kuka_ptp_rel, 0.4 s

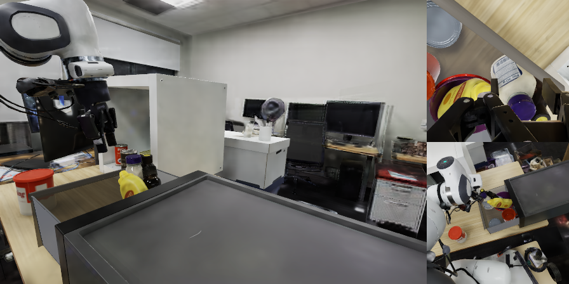R joints -21 -28 14 -153 5 136 43, 416 -63 213, 15 -9 -98, 79 61 7, 51. Camera 136 -599 350, 81 55 -21, 57 -82 4

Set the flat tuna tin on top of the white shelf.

PTP_REL {A1 -1.14, A2 2.81, A3 -9.57, A4 -4.93, A5 -0.62, A6 -2.27, A7 -13.75}
GRIP(51.9)
